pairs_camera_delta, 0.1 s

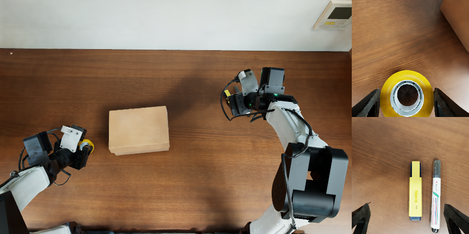R 222 -65 845, -23 -15 96, 93 -32 17, 79. L -323 104 835, 23 -21 95, 94 29 -16, 54. Camera 835, 1 -43 -90

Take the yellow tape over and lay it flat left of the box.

R: position x=+7 y=+5 z=+15 rotation rx=-1.7 ry=+1.3 rz=-1.2 grip=+1 | L: position x=-2 y=+7 z=+7 rotation rx=+0.3 ry=-0.9 rz=+0.7 grip=-11
